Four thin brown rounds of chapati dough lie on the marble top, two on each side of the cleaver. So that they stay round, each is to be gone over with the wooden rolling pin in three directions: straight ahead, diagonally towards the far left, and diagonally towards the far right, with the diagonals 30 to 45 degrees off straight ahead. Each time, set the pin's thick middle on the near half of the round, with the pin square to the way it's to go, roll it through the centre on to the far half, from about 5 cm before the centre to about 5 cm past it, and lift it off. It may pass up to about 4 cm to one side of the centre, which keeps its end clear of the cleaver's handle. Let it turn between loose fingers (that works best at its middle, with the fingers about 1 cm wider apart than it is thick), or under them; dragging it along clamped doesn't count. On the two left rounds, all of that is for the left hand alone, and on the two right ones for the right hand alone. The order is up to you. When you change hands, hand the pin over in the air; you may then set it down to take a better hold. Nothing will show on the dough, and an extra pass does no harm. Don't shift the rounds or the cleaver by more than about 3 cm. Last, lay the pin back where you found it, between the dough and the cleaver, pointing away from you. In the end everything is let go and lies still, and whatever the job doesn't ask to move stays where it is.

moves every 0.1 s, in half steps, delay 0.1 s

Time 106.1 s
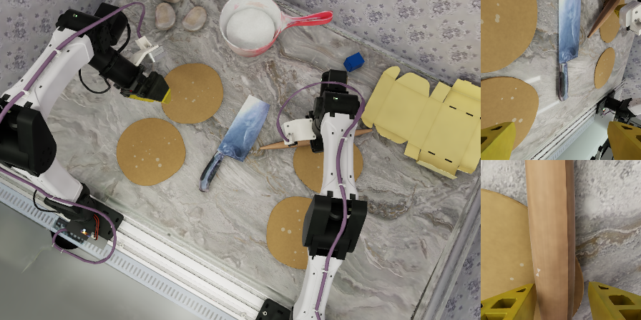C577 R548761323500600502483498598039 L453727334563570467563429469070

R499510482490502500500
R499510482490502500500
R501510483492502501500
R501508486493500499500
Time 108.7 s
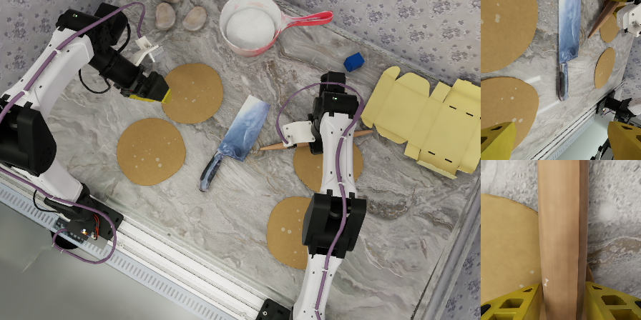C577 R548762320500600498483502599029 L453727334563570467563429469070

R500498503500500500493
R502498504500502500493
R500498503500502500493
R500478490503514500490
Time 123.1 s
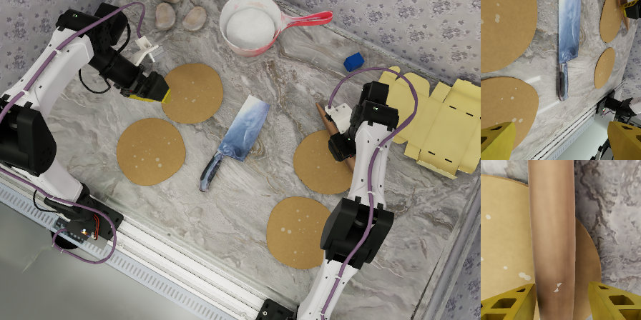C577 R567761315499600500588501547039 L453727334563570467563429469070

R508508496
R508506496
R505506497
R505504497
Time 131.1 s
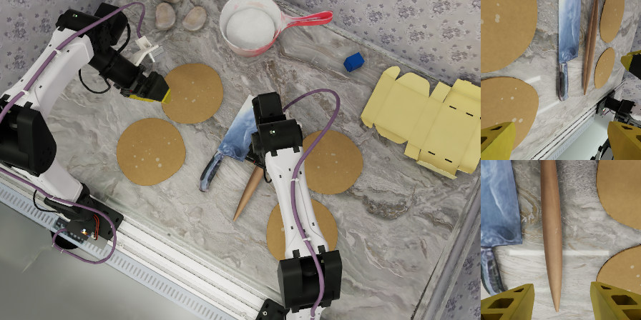C577 R517737301499600504589502454042 L453727334563570467563429469070

R536488447487494497500
R533494452490494497500
R536492454491496498500
R535486459496496499500
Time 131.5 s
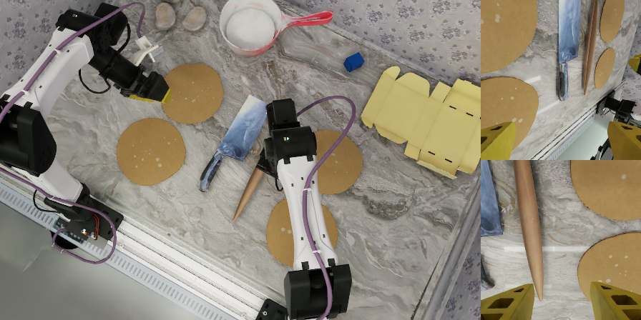C577 R523735294500600500589500454042 L453727334563570467563429469070

R527486465
R523490467
R519492472
R520492475
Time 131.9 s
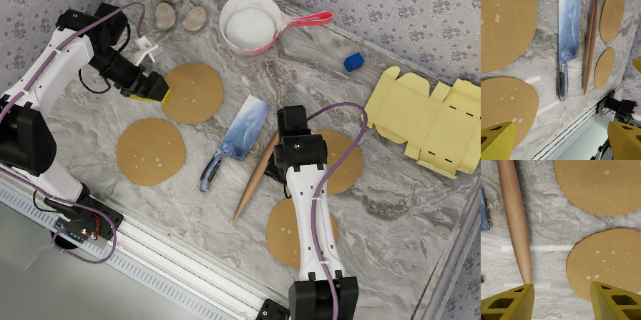C577 R526734291500600501589500454042 L453727334563570467563429469070

R520492475
R517492475
R513494477
R509494482
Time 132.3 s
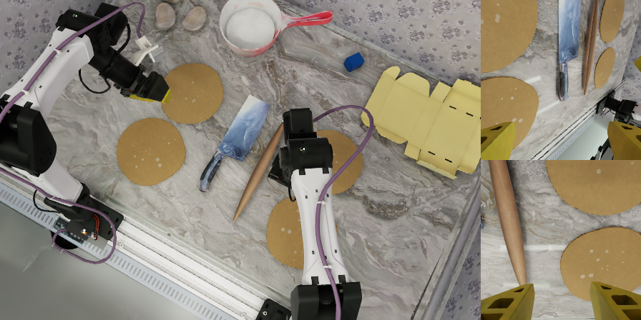C577 R528733290500600501589500455042 L453727334563570467563429469070

R505496484
R507496485
R507496485
R507496485
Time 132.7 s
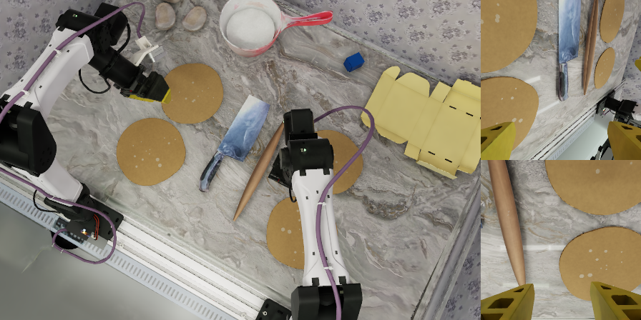C577 R528733290500600501589500455042 L453727334563570467563429469070

R504496485
R503496487
R502498491
R502500494
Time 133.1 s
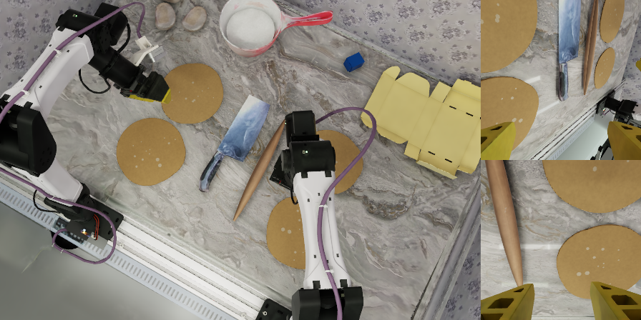C577 R529732288500600500590500456042 L453727334563570467563429469070

hold
hold
hold
hold
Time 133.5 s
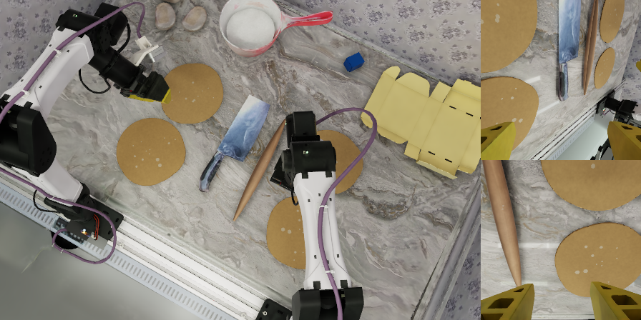C577 R529732288500600499590499456042 L453727334563570467563429469070

hold
hold
hold
hold
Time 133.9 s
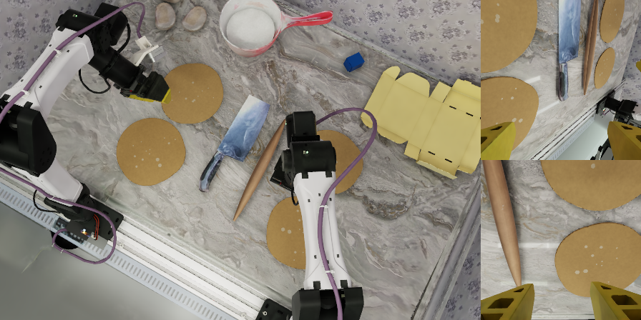C577 R529732288500600499590499456042 L453727334563570467563429469070

hold
hold
hold
hold
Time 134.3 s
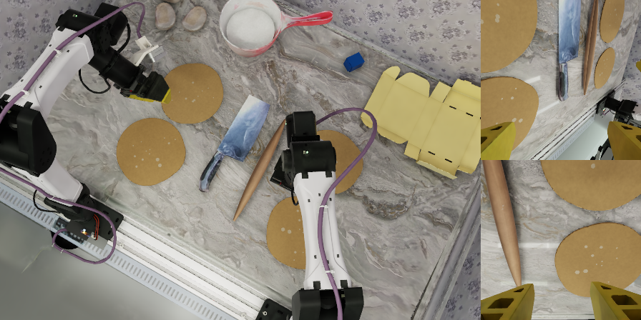C577 R529732288500600499590499456042 L453727334563570467563429469070

hold
hold
hold
hold
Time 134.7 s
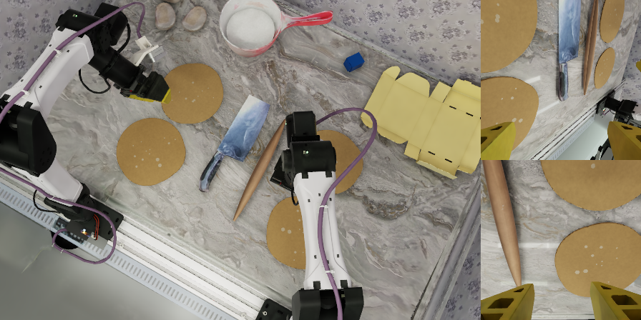C577 R529732288500600499590499456042 L453727334563570467563429469070

done
